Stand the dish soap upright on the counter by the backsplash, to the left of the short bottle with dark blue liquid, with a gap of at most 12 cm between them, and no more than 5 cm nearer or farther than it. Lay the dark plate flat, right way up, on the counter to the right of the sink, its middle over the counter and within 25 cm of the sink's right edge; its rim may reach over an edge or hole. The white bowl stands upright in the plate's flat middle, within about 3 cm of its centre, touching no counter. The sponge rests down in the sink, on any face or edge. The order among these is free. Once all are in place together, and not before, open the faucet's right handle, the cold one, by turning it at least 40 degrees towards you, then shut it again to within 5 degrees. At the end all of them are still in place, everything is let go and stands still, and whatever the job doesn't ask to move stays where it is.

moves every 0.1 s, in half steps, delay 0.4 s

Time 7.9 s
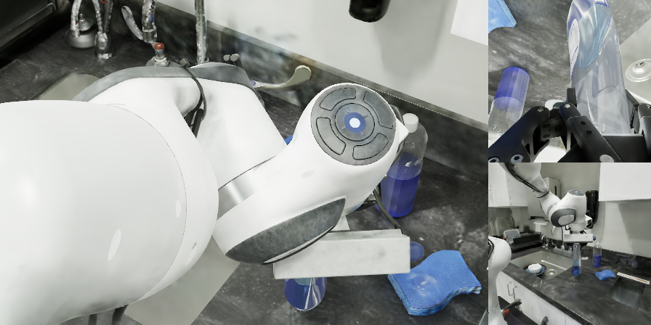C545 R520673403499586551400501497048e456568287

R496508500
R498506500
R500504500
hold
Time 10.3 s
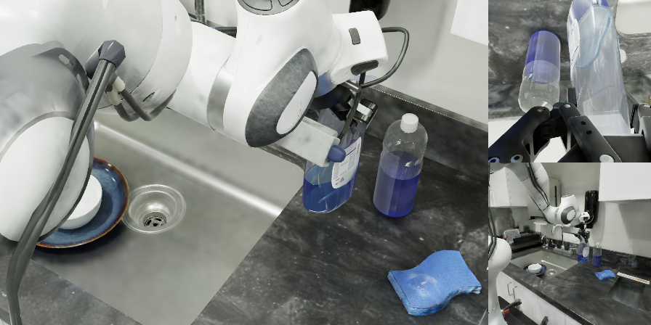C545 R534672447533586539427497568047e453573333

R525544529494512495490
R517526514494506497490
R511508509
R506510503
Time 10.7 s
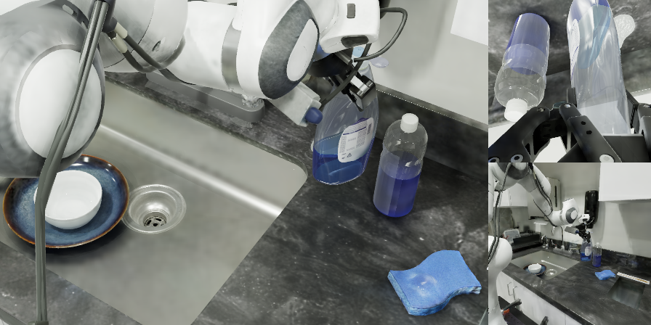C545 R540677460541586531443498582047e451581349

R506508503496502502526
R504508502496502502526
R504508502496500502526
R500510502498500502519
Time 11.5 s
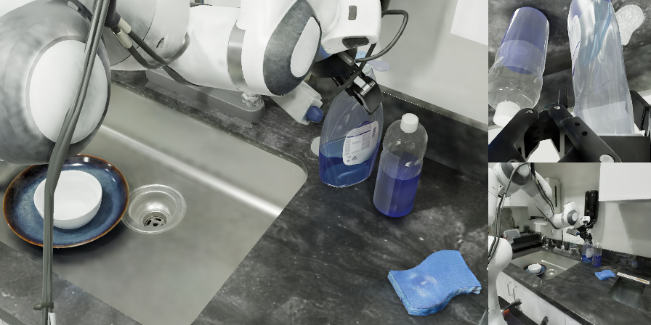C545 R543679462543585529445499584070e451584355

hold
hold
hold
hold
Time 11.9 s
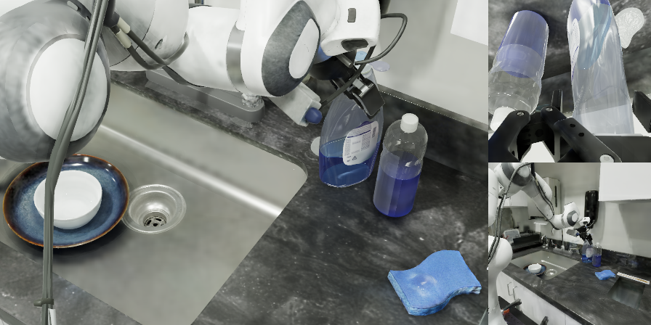C545 R542681462543586528445500584073e451585356

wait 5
R481488488
R464480476
R437466449
R415458425498500504500
R443482392493502513516
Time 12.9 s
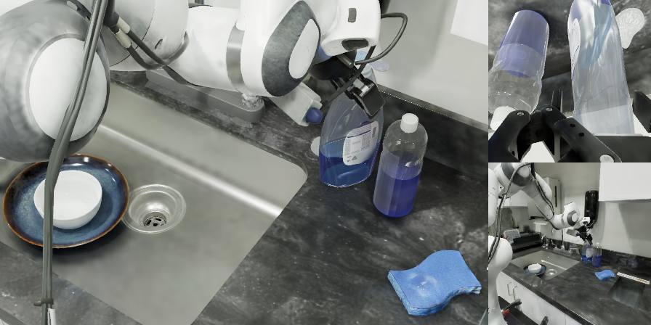C545 R542680462543586528445500583073e450584355

R477512367488502523516
R531544356485504529515
R569564360483502530506
R585574374483502532500
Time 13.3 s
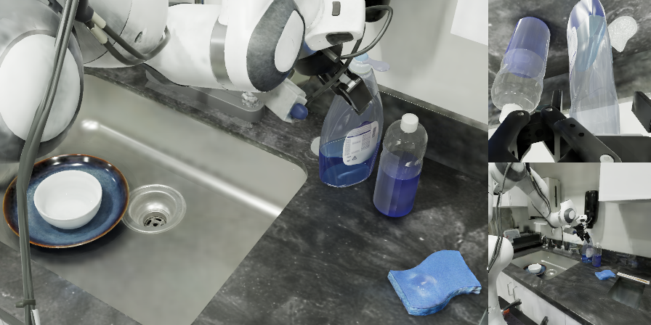C545 R534676457542586527444501583075e448580349

R590580387483500532500
R593582397481502532500
R600584406481502530500
R605584416481502528500
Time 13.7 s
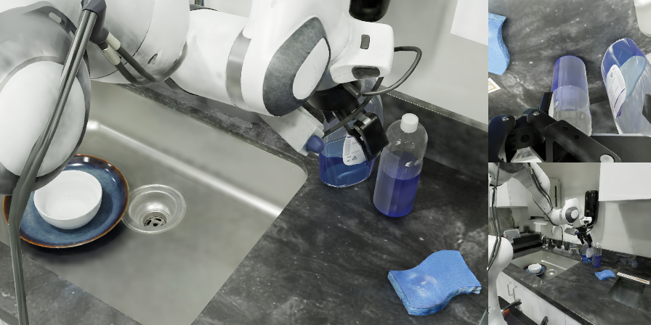C545 R542683435529594517447501585089e453576342

R607586420481502526500
R593576437484502520500
R579564452486502517500
R552544479491502509500
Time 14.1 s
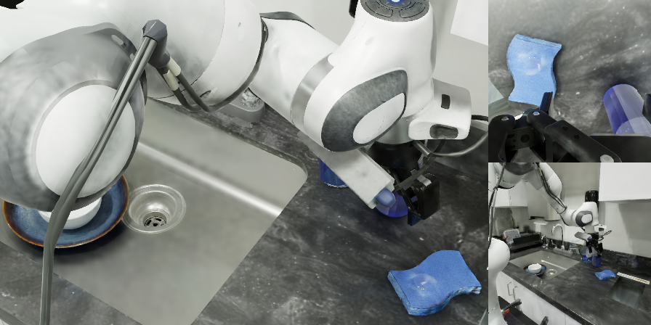C545 R556695415509599507447499585089e464580345

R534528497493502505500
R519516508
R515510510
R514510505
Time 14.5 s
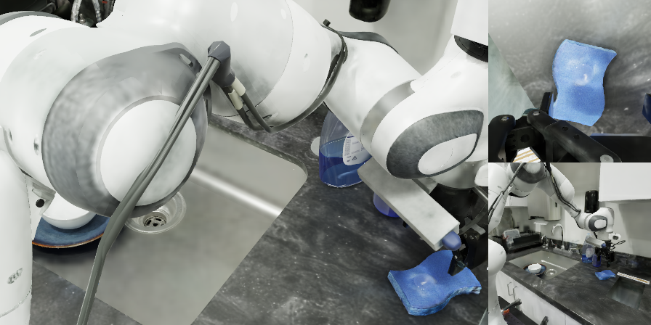C545 R565703406501600501448499585089e471586349

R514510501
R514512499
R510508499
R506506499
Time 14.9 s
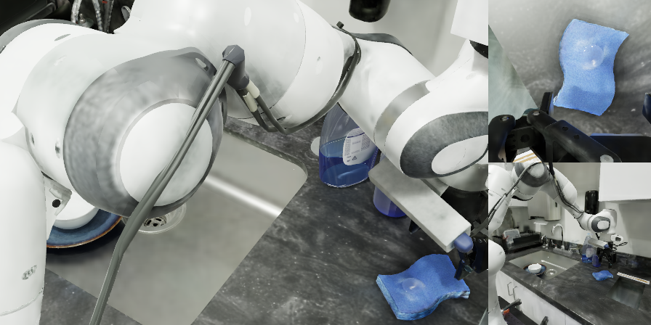C545 R566704407499600500447500585089e473588351

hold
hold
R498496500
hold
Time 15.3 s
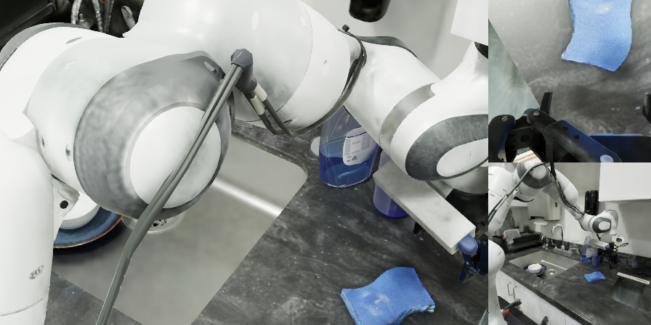C545 R568705407499600500448500585089e474589351

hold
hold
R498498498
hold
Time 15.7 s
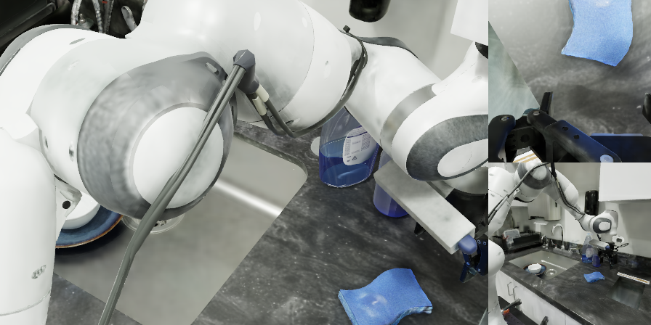C545 R568705407500600500449500586089e474589351

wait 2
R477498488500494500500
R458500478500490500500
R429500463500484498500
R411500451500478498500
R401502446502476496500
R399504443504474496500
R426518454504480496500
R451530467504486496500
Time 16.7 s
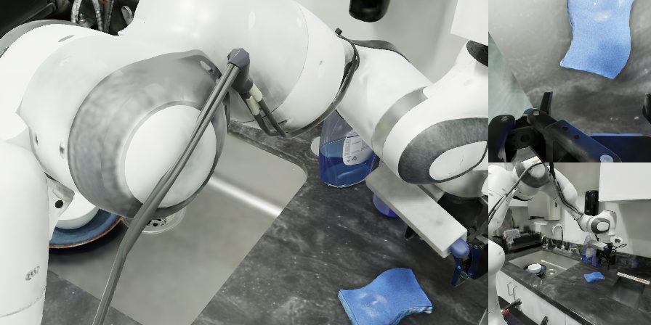C545 R561706405498600498445501584089e472586349

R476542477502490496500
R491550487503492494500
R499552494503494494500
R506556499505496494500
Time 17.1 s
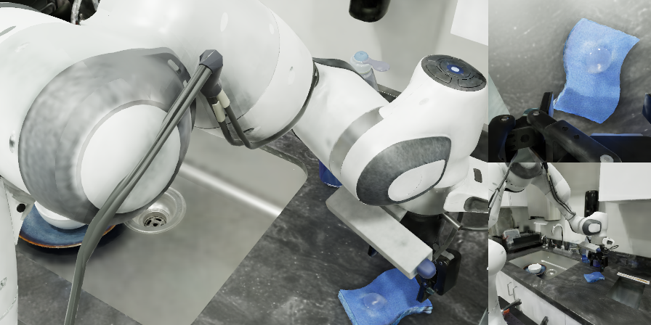C545 R550708399498600498439500579089e467581344

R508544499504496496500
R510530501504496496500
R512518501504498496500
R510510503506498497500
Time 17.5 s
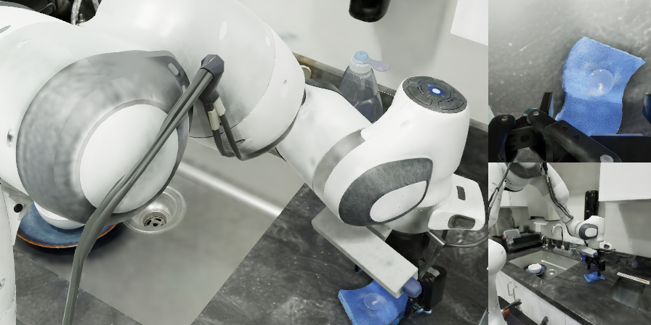C545 R547714397499600498437501578089e467581344

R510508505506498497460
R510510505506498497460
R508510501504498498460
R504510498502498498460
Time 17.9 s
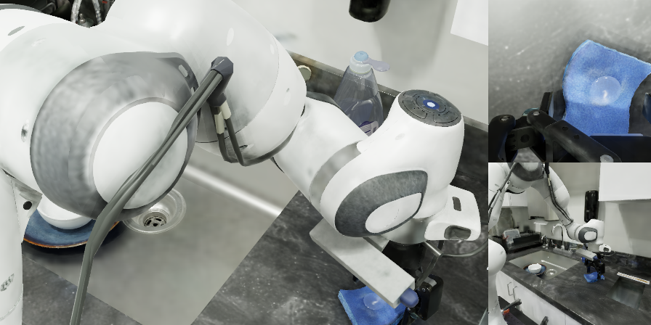C545 R547717397499600497437501578089e468582346

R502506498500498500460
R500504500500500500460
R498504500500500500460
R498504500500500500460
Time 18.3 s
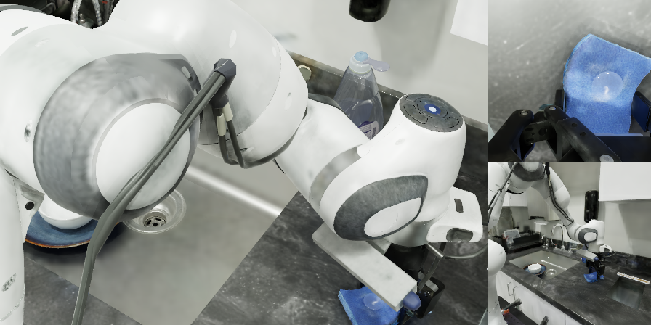C545 R549718397500600500437500577060e468583346

R498486500500500500460
R498468500
R498450500
R498432500
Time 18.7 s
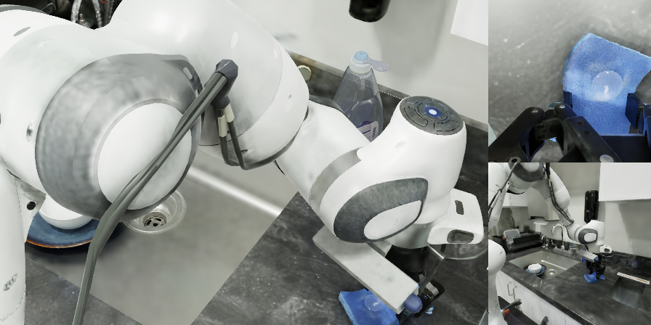C545 R549718397500600500436500577055e469583346

R496438496
R495448491
R493462489494502501490
R491474487492502501490
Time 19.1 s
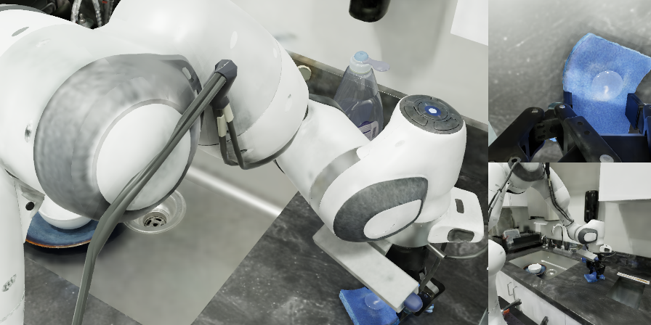C545 R549716398501600501436499577055e468582345

R491478487492502501490
R491480487494502501490
R493480491
R494484495
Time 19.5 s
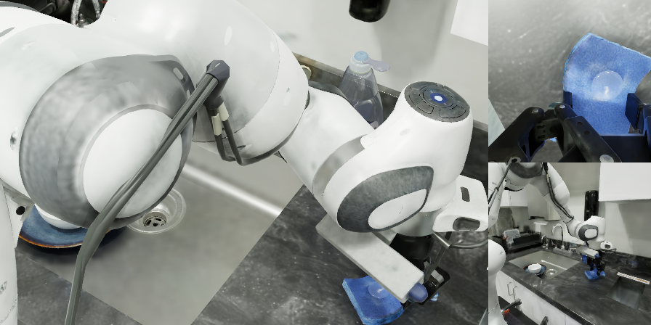C545 R550712399501600503436498577055e467580343

R496490496
R498496498
hold
R498504500
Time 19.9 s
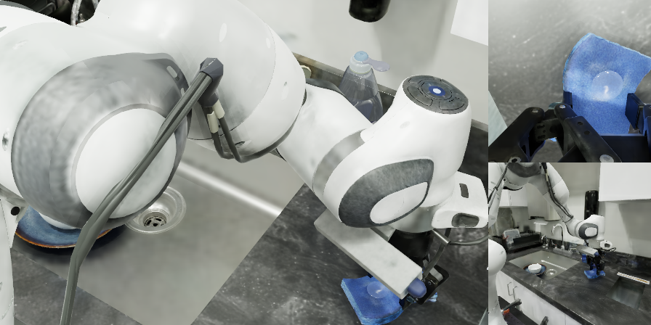C545 R549710398500600500436500577055e467579342

R500504500
hold
hold
hold
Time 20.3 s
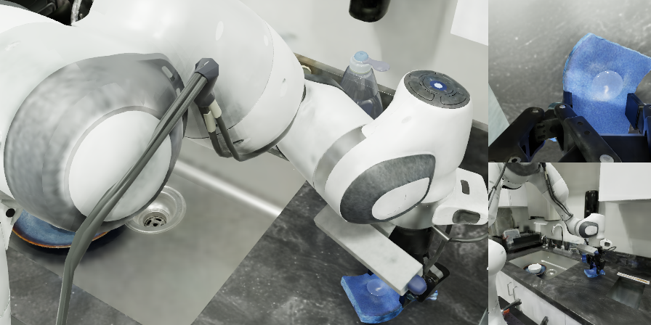C545 R549709397500600500437500577055e466579341

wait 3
R480500516500498500490
R459498530500496500490
R416494554500492500490
R382488572500490500490
R355484586500490500490
R344480591502488500490
R342480588502488498490
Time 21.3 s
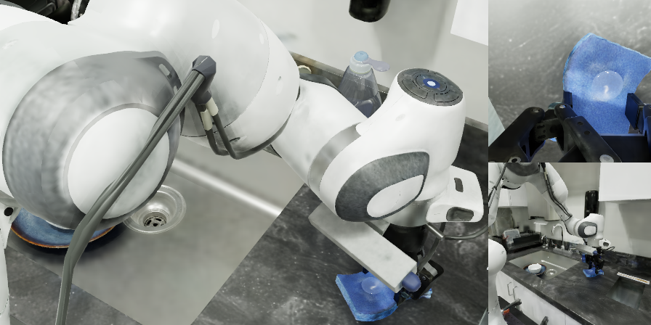C545 R545710400500600499435501576054e464578341

R345480585502490498490
R347484585502490498490
R349488585502490500490
R359522580502490500490
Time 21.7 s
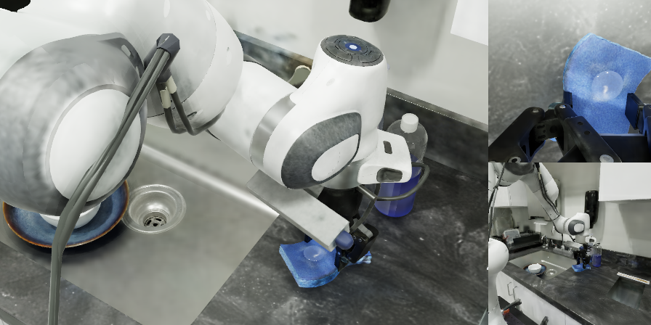C545 R522708415500600499430501572054e458576341

R372556575502492500490
R407608563
R436652552
R460686542
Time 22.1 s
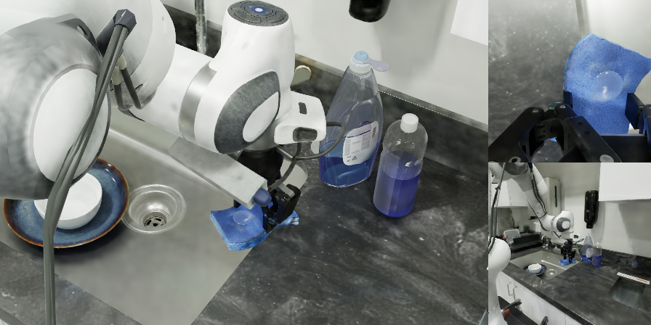C545 R494707430500600499425500567054e451576343

R470700537
R480688536
R488670535
R497636532
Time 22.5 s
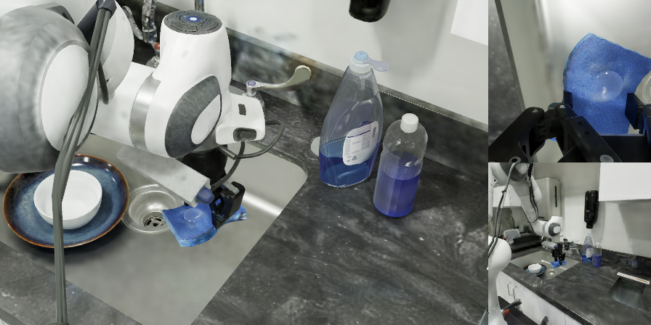C545 R483721435501600500424501564054e449582350

R503610528
R506570525
R506542523
R504522521
